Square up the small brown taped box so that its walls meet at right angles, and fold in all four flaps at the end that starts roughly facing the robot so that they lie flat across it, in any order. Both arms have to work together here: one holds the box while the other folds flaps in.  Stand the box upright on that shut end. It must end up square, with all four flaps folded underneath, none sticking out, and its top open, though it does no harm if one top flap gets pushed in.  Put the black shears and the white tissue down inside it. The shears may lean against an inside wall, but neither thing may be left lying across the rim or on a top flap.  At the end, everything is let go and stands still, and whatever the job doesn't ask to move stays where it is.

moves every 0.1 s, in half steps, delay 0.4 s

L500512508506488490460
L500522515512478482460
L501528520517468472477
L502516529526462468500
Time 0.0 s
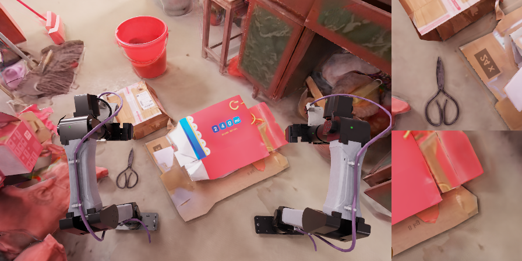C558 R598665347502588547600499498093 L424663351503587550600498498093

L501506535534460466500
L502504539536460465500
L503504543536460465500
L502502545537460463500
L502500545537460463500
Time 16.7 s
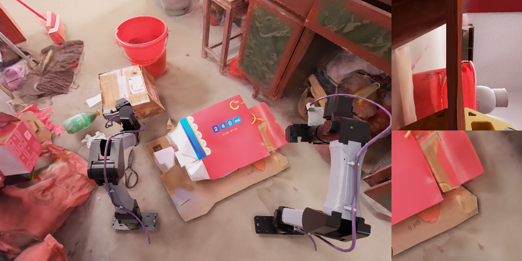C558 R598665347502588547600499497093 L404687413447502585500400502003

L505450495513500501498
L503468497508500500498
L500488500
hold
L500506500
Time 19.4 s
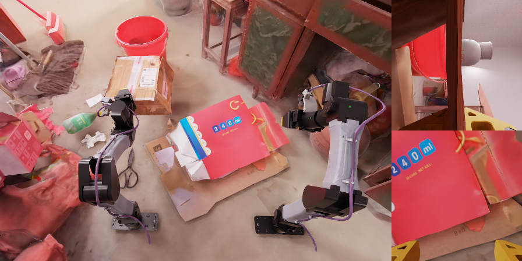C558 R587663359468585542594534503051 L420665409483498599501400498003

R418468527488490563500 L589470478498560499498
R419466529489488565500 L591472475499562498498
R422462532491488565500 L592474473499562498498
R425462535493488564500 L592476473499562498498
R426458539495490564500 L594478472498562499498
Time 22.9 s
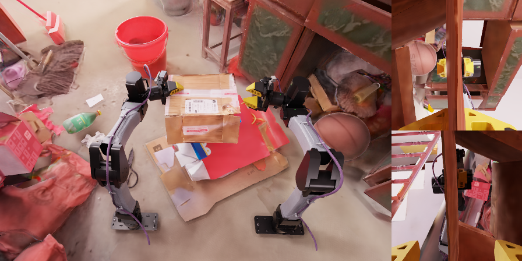C558 R547653387402501521500600495051 L486651395598501521500400503003

hold
R501504502
R501504504
R501504504
R501504504
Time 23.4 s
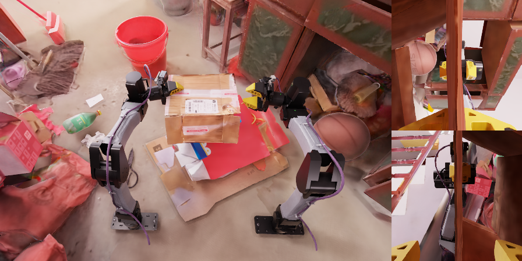C558 R546650385402500519500600497051 L486651395598501521500400503003

R501504504
R501504504
R501504502
R501504502
R501504504
R501504502
R501502502
R477504508498502501495
R456506514498502501495
R460506513
R460508519
R468508526498508501500
R466510528498510501500
R472510526498508501500
R478510527498508501500
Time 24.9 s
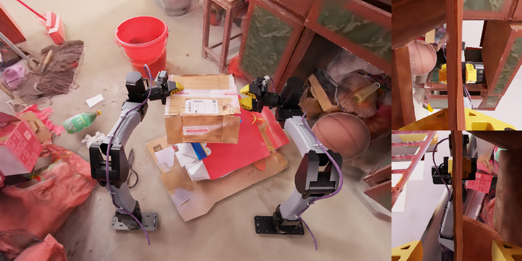C558 R540651384401500515500600497047 L486651395598501521500400503003

R483510530498508501500
R483512528498508501500
R480512526498506501500
R480510526498506501500
R480510526498508501500
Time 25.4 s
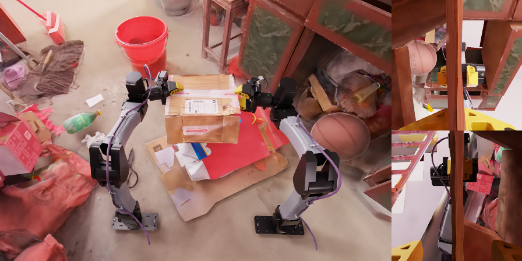C558 R534651384401500516499600497047 L486651395598501521500400503003

R483510528500508500500
R488508526500508500500
R495508526500506500500
R499508527500506500500
R499508525
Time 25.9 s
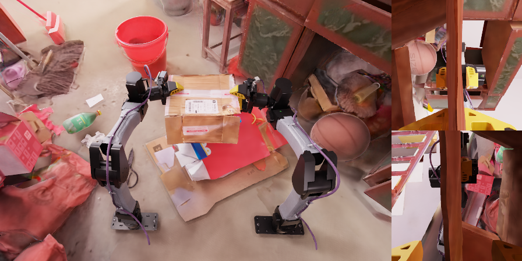C558 R530651384401500517499600496047 L486651395598501521500400503003

R499506525
R499506525
R500502521
R499494513
R499490504
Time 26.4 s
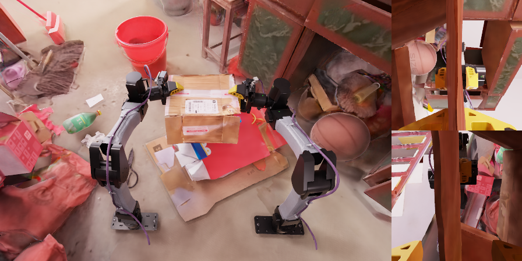C558 R529652384401500517499600495047 L486651395598501521500400503003

R500490500
hold
hold
R487500499502500499465
R477500498502500499465
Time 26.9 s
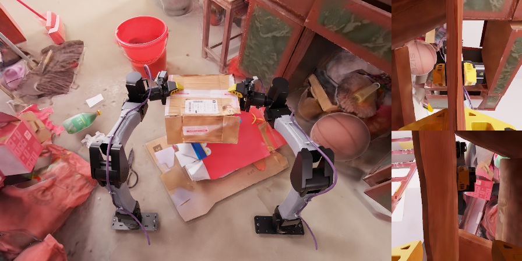C558 R529653387402500519499600495047 L486651395598501521500400503003

R468500498502500499482
R471500500
R478502504
R489506507
R489508507
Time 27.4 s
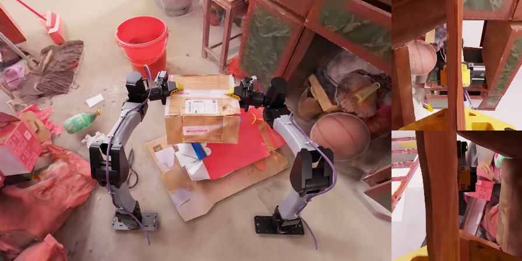C558 R527652387402500519499600495013 L486651395598501521500400503003

R487508506
R482506503
R482504503
R484504502
R484506502
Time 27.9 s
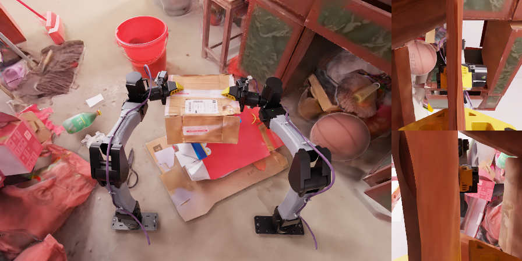C558 R523652387402500519499600496013 L486651395598501521500400503003

R485510500
R485512500
R485510500
R485512500
R485510500
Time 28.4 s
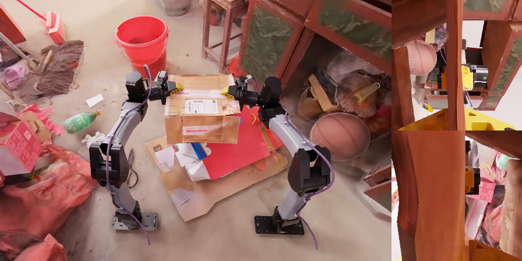C558 R522651387402500520499600497013 L486651395598501521500400503003

R487508497
R491506496 L504500499
R490504494 L506500498
R492504494 L506500498
R492504494 L506500498
R492504494 L506500498
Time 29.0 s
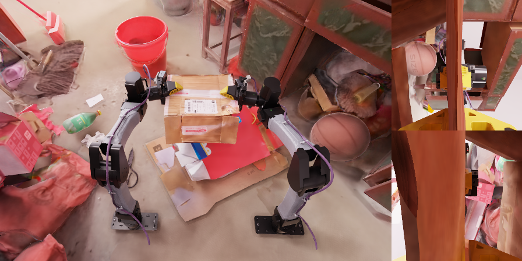C558 R522652388402500521499600497013 L485651395598501522500400503003

R493502496 L506500498
R492502494 L506500498
R493502496 L506500498
R493502496 L506500498
R492502494 L506500498
R493502496 L506500498
R493502496498498501488 L506500498
R493502496498498501488 L506500498
R493500496 L508500498
R495500495 L509500495
R495500495 L509500495
R495500495 L509500495
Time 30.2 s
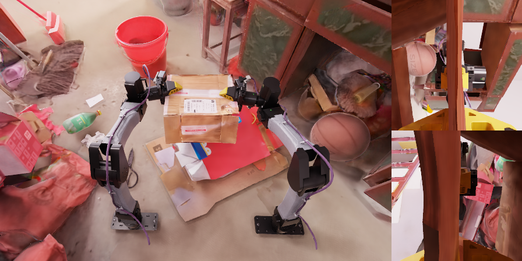C558 R521653388402500520500600497004 L485651396597501522500400504003

R495500495 L510500497
R495500495 L510500497
R495500495 L509500495
R495500495 L509500495
R495500495 L509500495
R495500495 L509500495
R495500495 L510500497
R495500495 L509500495
R495500495 L510500497
R495500495 L510500497
R495500495 L509500495
R495500495 L509500495
R495500495 L509500495
R495500495 L481502484502502499514
R495500495 L455502471502502499514
R496500495 L452500468502502499511
R505498496 L436482455
R518492499 L422470449508502500500
R521492502 L429470453508502500500
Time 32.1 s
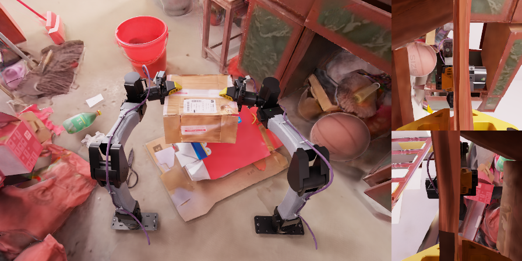C558 R521653388402500521500600497003 L484652396597501523500400504010

R519492503 L418472452508500500500
R517492502 L418480444508500500500
R515494500 L432484448506500500500
R507492496 L443486435506498500500
R502494493 L456490425509496502500
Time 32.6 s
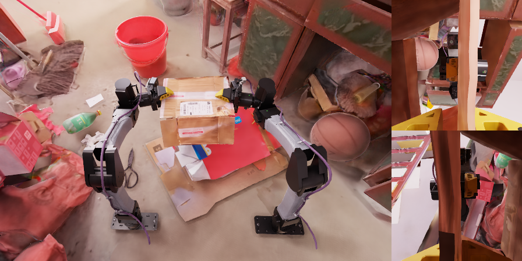C558 R518654387402501519500600495003 L475654390597501522500400506016

R500496492 L463496417506496500500
R500496494 L468488443509496502500
R501498496 L471488454509496502500
R501498496 L472492460507494502500
L471500456506494500500
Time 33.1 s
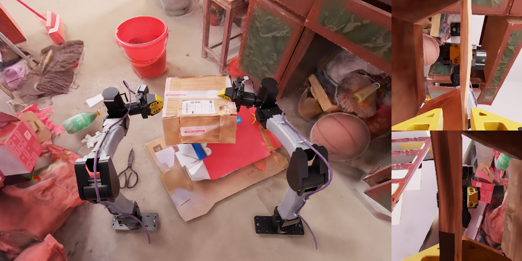C558 R520653388402500520499600495003 L466656380597501524499400507016

L472496458507494502500
L476492465507496502500
R501496498 L477490469507496502500
R499494498 L477496471
R499494498 L477502471
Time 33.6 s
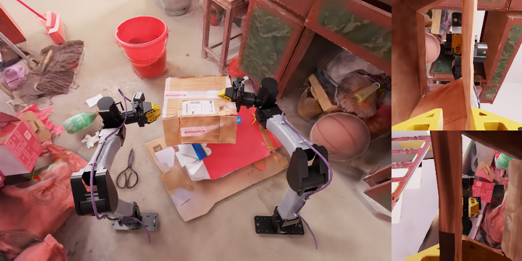C558 R520653388402500520499600496003 L463657372596500527499400505016

R499494498 L478500473502496499500
R499496498 L480498474
L482494480
L482486486
L482486488
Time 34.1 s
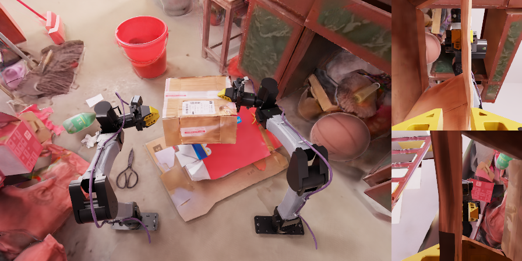C558 R520653387402500520499600495003 L462657368596500528499400504016

L482488488
L482488488
L487490489
L494496493
hold
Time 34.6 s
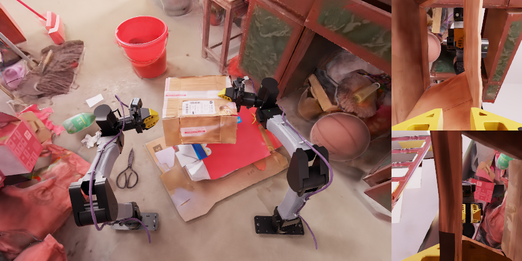C558 R520653387402500520499600496003 L461658366596500529499400504016

L498504501
L499502502
hold
hold
hold
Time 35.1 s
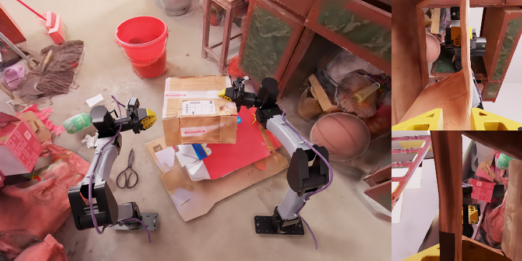C558 R520653387402500520499600496003 L460656365596500529499400501016

L499516475498496501485
L498530449498494501485
L500536432498492501500
L501532427502490501500
L501534429504490501500
L498538434502490501500
L497538435502488501500
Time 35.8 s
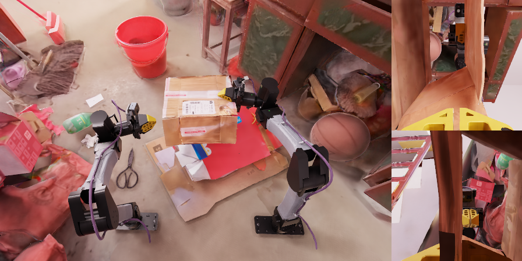C558 R520653387402500520499600496003 L460659360595500531499400504000

L498534434502488501500
L498536434501490502500
L500528461498494501500
L498518486
L528516503496498499500
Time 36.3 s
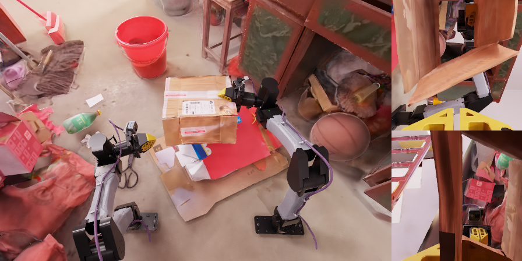C558 R520653387402500520499600496003 L460667342593500537499400502000

L553516512496494499500
L575516517496492499500
L576512527496484499500
L570510537498476501500
L567512542498472501500
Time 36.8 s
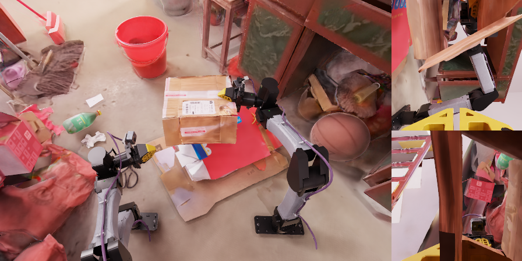C558 R520653387402500520499600496003 L463670336593500537500400501000

L567512546498470501500
L567510546501468502500
L540506562502472501500
L513494571506474500500
L493480579512478497500
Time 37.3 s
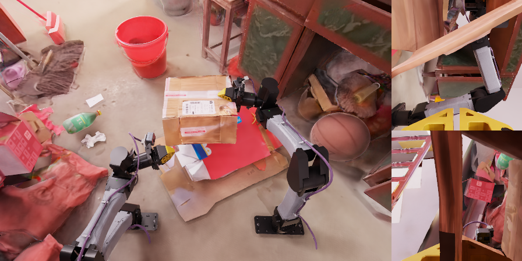C558 R520653387402500520499600496003 L480671335593500536499400502000

L493464572517484495500
L494448568523490494500
L499446565523494494500
L499448563523496494500
L501448558523498494500
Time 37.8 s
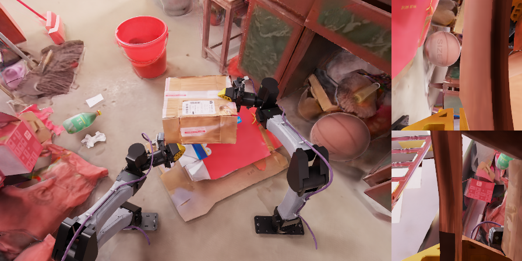C558 R520653387402500520499600496003 L487680343590509543503401512000

L503446541523500494500
L504444524523500494500
L478424494523508494500
L449412473519514495500
L427400454517518495500
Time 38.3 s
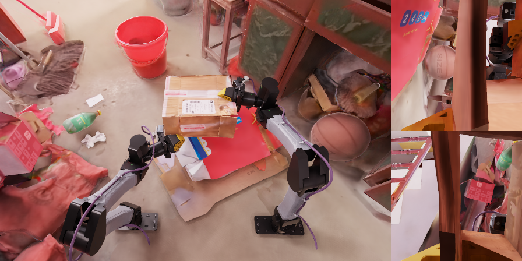C558 R520653387402500520499600496003 L486681355588508547503401513000

L426400435514526498500
L464436475506534500500
L498470521499538502500
L520494549496536501500
L528504565498530501500
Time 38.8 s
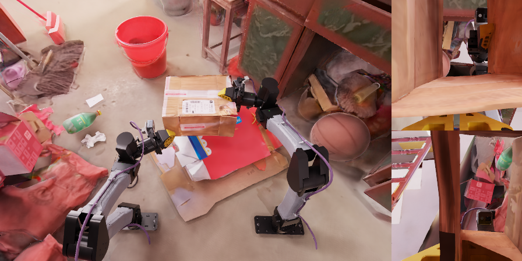C558 R520653387402500520499600496003 L475669353588501548500400504000

L536490563508524500500
L536466556518520499500
L556464551519514501500
L570472545516510500500
L564478536515506500500
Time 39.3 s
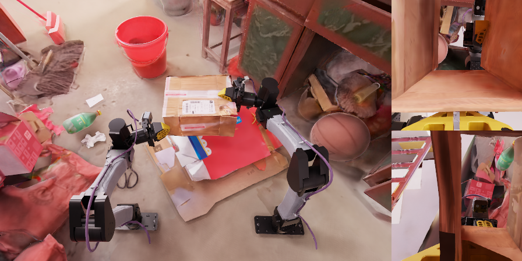C558 R520653387402500520499600496003 L472668360594503533499401511000

L540484531513500501500
L517484524510496499500
L480480518512494499500
L450482514512496499500
L440484508510496499500
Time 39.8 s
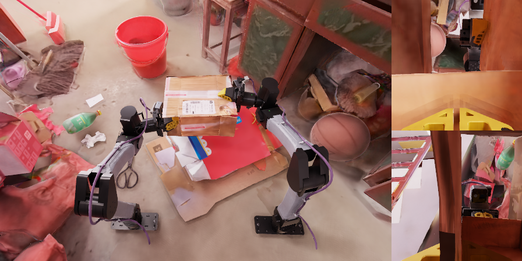C558 R520653387402500520499600496003 L482666367597502523500400508000

L426486502508500500500
L426488489508506500500
L435488483508508500500
L452462499508508500500
L470440512506510500500
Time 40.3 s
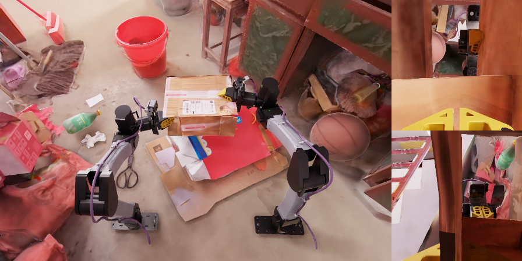C558 R520653387402500520499600496003 L475665370596501527500400506000

L483408536507508502500
L488396555502506501500
L493406566496504499500
L494422570489502499500
L525458553485502498500
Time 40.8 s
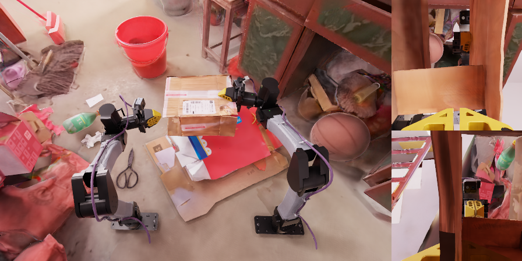C558 R520653387402500520499600496003 L462657371596500526500400501000

L558484532485502498500
L575508517487500499500
L562540516489498499500
L537566521494494500500
L517580522496490501500
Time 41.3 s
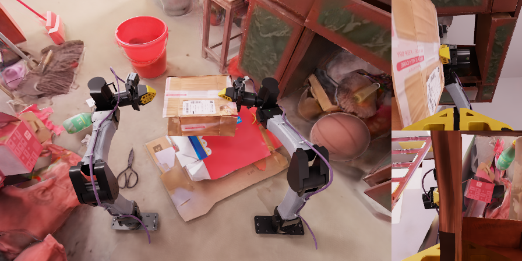C558 R520653387402500520499600496003 L462640381597499525500400497000

L522582521500492500500
L530568519509492502500
L536564517511494501500
L532548518509496502500
L533538520511494501500
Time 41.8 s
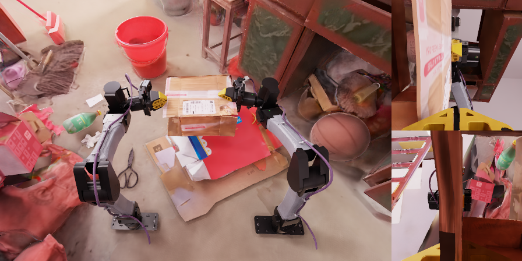C558 R520653387402500520499600496003 L471651380597501523499400507000

L533530520509494502500
L536528517508494500500
L532526518506496500500
L528526519504496501500
L526524520504494501500
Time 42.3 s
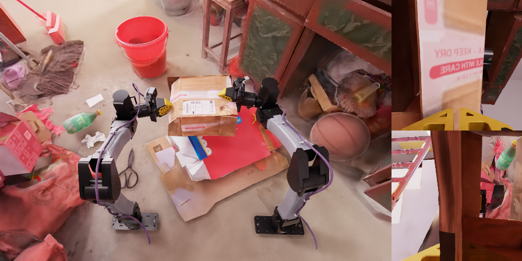C558 R520653387402500520499600496003 L475659380597501523500400506000

L526524518502494501500
L528526517502494501500
L526524518
L519524517
L515520517
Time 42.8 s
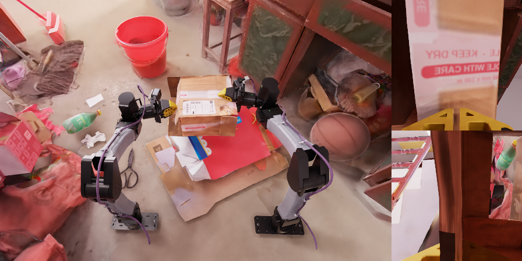C558 R520653387402500520499600496003 L479661380597501523500400504000

L512518515
L512516515
L512516515
L510516512
L505510509
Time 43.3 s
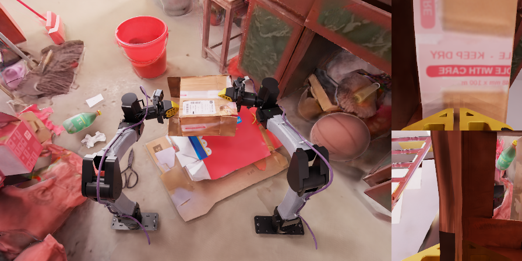C558 R520653387402500520499600496003 L481662380597501523500400505000

L501502504
hold
hold
hold
L472496497
